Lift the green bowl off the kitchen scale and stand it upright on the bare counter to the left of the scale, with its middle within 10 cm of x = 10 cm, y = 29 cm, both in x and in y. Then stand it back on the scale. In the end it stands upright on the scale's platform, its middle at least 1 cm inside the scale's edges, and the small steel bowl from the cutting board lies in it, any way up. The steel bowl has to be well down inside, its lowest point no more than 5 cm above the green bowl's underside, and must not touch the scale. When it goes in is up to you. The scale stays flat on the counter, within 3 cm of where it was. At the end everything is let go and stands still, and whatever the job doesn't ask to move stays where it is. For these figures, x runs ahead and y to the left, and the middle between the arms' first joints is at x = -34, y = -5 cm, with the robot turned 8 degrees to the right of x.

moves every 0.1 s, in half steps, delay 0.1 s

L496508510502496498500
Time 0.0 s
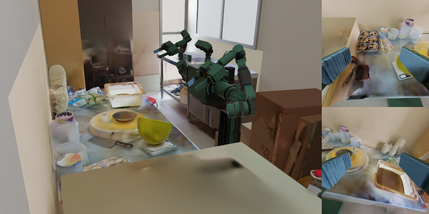C520 R492596820412535468457473586086e549618911 L537596586423558474467499595086e593607543

L492518522502494494500
L485534546504490488495e490446514
L479548564506484484495e482424526
L474560583506476480492
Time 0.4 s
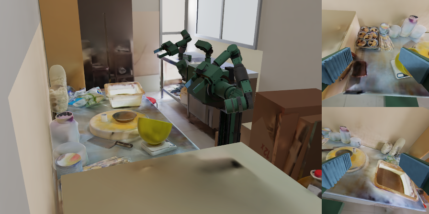C520 R492596820412535468457473586086e549618911 L534601593429563470460498592083e589599547

L468572599508472476494
L466576605508474474492e414394584
L466578607510472474493e418402594
L466578605510470474491
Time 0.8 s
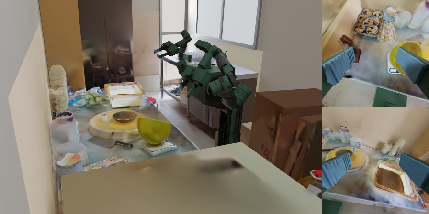C520 R492596820412535468457473586086e549618911 L528614610445575463444500583074e575581558

L466580607510472474493
L466586601510472474491
L466592593510474474493
L471592567508480480494e425518565
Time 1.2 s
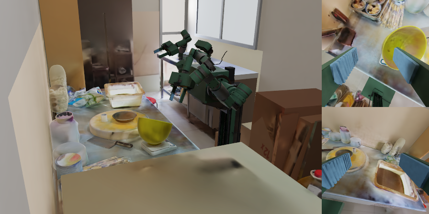C520 R492596820412535468457473586086e549618911 L519632635471587460425506566062e552571581

L477588540506484484500e443530541
L486566512502492490500
L494548496
L500524494
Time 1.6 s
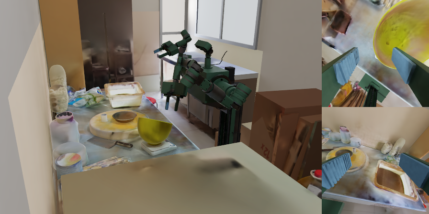C520 R492596820412535468457473586086e549618911 L514647642483590460420511559058e540576590

L504508498
L504504500
L504504500
L504502500
L504502498
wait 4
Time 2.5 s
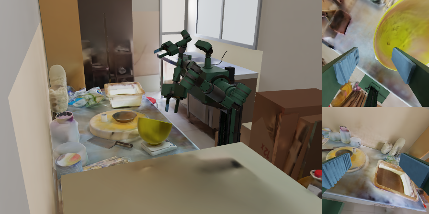C520 R492596820412535468457473586086e549618911 L514649641483590460420511559057e540578589

L498512494
L496522488
L494546476500500500494
L491566466502500500494
L489574464502500500487
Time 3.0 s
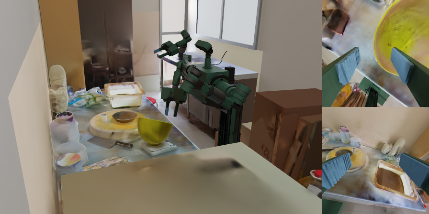C520 R492596820412535468457473586086e549618911 L513654639483590460420511559054e539581587

L487574466500500500488
L492556476500500500490
L494536484500500500494
L496516492500500500461
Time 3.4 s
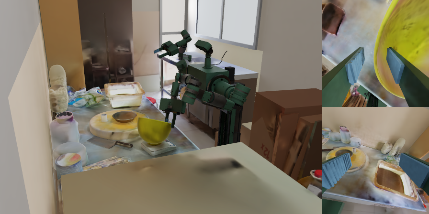C520 R492596820412535468457473586086e549618911 L511669632483590461420511559039e538592580

L500504498500500500462
L500500500500500500478
hold
hold
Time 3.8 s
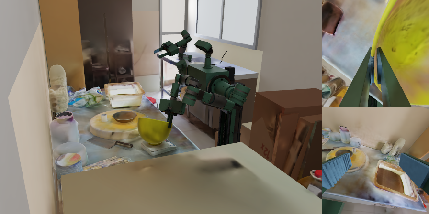C520 R492596820412535468457473586086e549618911 L510670631482590461420510559004e538593579

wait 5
L502488498
L504474496
L515468472
L527468447
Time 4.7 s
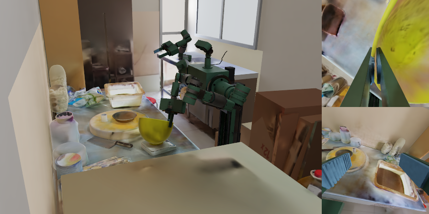C520 R492596820412535468457473586086e549618911 L512668630484591461421512560003e541592577

L540478417
L550490399
L554496391
L556498389
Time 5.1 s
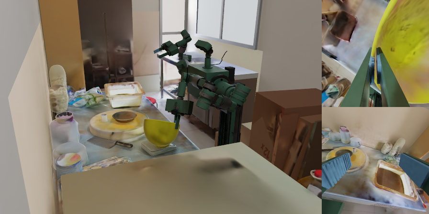C520 R492596820412535468457473586086e549618911 L521664612484591461421512561003e557595562

L556500389e624568418
L556502391e631576430
L548524411
L539540427
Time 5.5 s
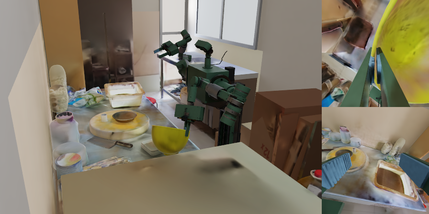C520 R492596820412535468457473586086e549618911 L532665590484591461421512560003e582607546

L523552456
L514558476
L506548492
L502536496e500536498
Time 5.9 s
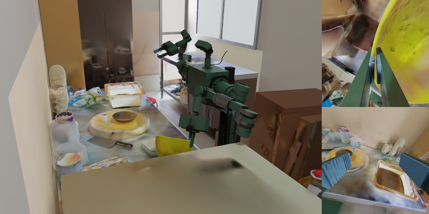C520 R492596820412535468457473586086e549618911 L537675581484591461421512560003e595618542

L498524498e496530498
L500518500
L500508500500500500540
L500502500500500498540
